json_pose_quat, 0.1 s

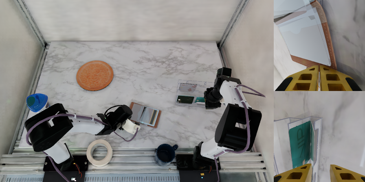R 275 -380 71, 15 -1 -99, -99 3 -15, 21. L 236 28 13, 57 -34 -75, -58 49 -65, 0. Camera -164 -6 944, 51 -2 -86, -1 -100 1
{"right": {"position": [0.275, -0.380, 0.071], "rotation": [0.051, -0.693, 0.717, -0.054], "gripper": 0.021}, "left": {"position": [0.236, 0.028, 0.013], "rotation": [0.193, -0.412, 0.840, -0.295], "gripper": 0.000}}

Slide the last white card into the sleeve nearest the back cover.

{"right": {"position": [0.278, -0.376, 0.078], "rotation": [0.067, -0.662, 0.744, -0.067], "gripper": 0.022}, "left": {"position": [0.234, 0.029, 0.005], "rotation": [0.189, -0.412, 0.845, -0.283]}}
